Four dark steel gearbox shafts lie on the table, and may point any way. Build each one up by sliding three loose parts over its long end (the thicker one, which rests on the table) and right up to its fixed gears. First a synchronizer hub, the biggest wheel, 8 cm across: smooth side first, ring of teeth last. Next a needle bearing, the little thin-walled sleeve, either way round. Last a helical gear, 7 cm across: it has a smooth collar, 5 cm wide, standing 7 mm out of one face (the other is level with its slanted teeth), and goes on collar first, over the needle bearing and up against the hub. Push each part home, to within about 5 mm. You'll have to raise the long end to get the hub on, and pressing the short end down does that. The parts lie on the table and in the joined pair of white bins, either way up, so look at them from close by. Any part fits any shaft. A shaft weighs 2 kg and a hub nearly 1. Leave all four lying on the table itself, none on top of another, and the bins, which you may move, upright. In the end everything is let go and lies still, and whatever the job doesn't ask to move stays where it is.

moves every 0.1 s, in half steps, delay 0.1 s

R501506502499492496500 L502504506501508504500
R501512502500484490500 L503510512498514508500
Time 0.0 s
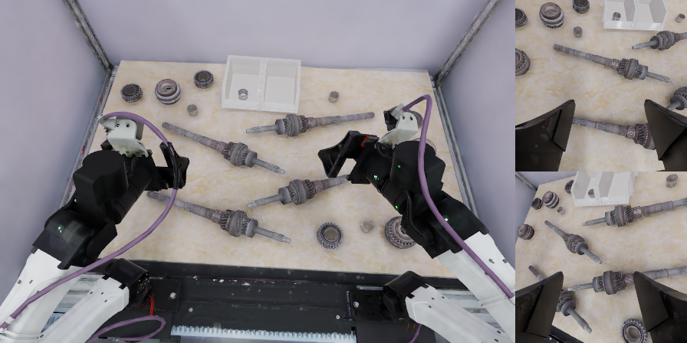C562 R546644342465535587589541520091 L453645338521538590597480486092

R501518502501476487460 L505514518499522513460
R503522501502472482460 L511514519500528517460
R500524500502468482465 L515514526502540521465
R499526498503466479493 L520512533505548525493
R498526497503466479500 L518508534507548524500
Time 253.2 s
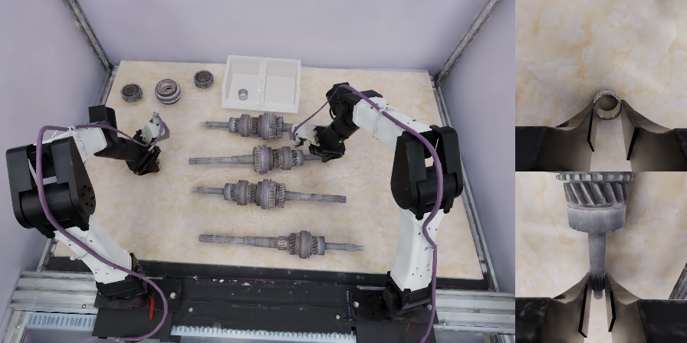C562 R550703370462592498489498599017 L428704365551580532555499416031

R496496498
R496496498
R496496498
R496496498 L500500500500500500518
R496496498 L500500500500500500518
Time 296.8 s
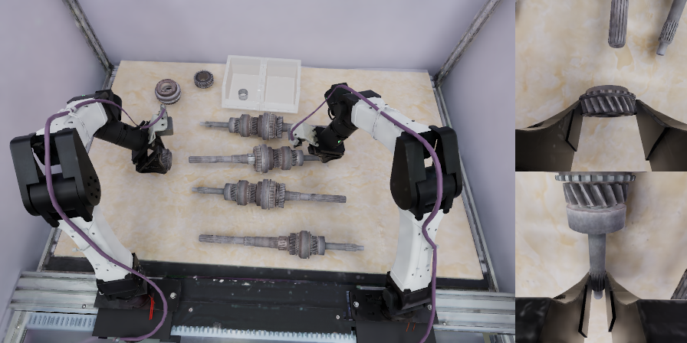C562 R550703370464593498491499600017 L440690361571570508518493402067

L555472506526512446490
L552482499516508456490
L550484492509506463490
L548482492506504467490
L546484493506502467490
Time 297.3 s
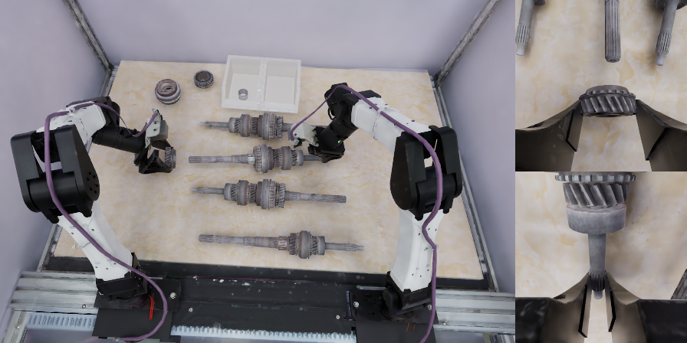C562 R550703370464593498491499600017 L443690362580560508511499401067

L547486490504502466490
L547486490503502469490
L543482495504500471490
L539476497504500473490
L537474497504498473490
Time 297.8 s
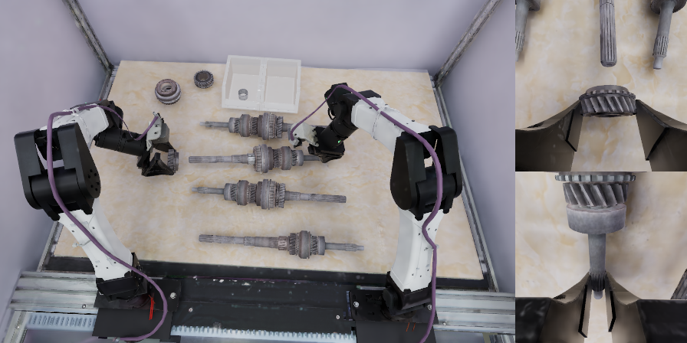C562 R550703370464593498491499600017 L444692361582557506509498400067

L535474498505498475490
L535474498505498475490
L532474500505498475490
L527472504505498479490
L519474507505498482490
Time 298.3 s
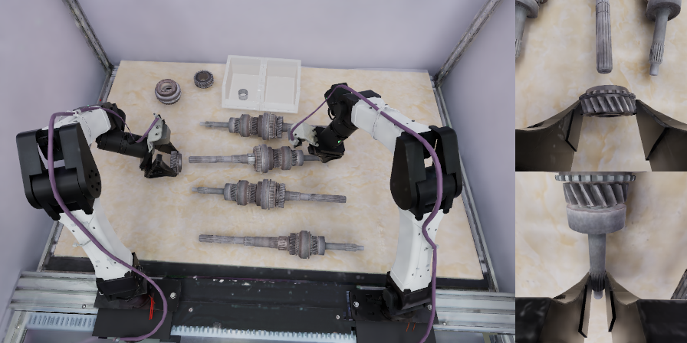C562 R550703370464593498491499600017 L447692360585553506509498400067

L515478504503498486490
L509484503503498491490
L506488501501498494490
L502494499
L501496497
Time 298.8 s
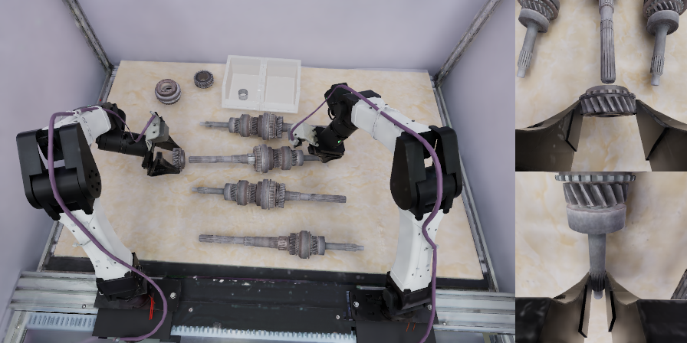C562 R550703370464593498491499600017 L449689361588547508509500400067

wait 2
L497496499
L498496501
L498496501
L498496501
hold
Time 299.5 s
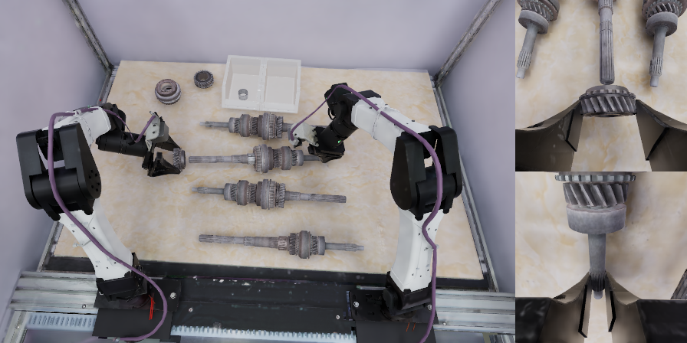C562 R550703370464593498491499600017 L449689360588546508510499400067

hold
hold
hold
hold
L500502500
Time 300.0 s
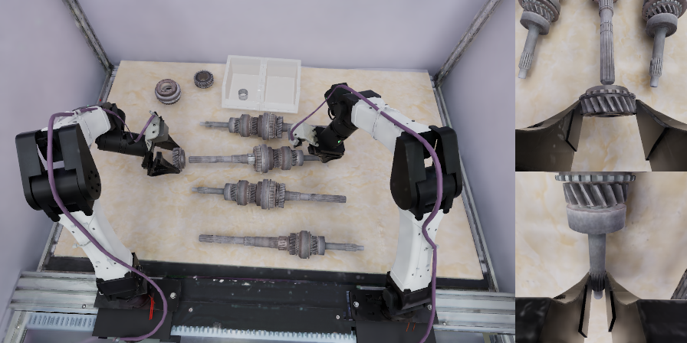C562 R550703370464593498491499600017 L449688360588547509510500400067

L503502501
L506502501
L506502501500502500490
L506502501
L505502504
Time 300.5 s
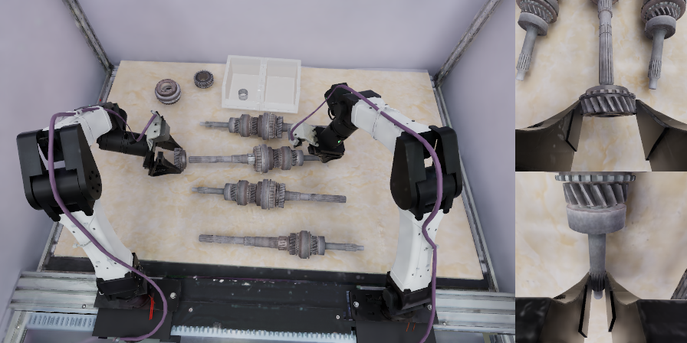C562 R550703370464593498491499600017 L450688360588547508509499400067

L508502504
L509502506500500500490
L512502507498502501490
L514502507
L514502507
